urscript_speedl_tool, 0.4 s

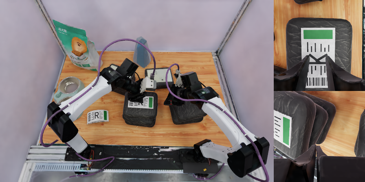R 141 766 385, -51 76 40, 85 50 14, 0. L 16 734 392, 70 71 -6, -8 -1 -100, 30. Camera 947, -1 86 51, 100 1 0

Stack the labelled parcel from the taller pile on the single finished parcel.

speedl(in_tool([0.000, 0.000, 0.000, 0.00, 0.00, 0.00]), a=5) # right
rq_move(255) # right
speedl(in_tool([-0.021, 0.001, -0.022, 0.22, 0.06, -0.63]), a=5) # left
rq_move(178) # left
